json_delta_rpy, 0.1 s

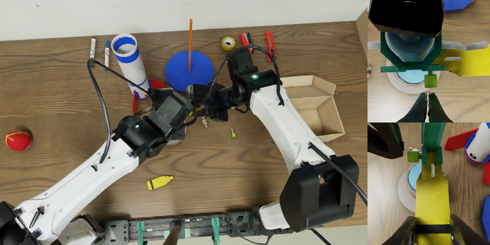R 330 -74 185, 8 70 -71, 99 -1 10, 29. L 292 3 187, 49 -14 -86, -6 -99 13, 0. Camera 54 -25 835, 34 -2 -94, -7 -100 0

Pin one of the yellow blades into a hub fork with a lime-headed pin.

{"right": {"position": {"x": -2.5, "y": 1.5, "z": 0.0}, "rotation": {"roll": 0.2, "pitch": 0.4, "yaw": 0.5}, "grip": 0.18}, "left": {"position": {"x": 2.8, "y": -1.3, "z": 0.5}, "rotation": {"roll": 0.4, "pitch": -0.3, "yaw": 0.2}}}
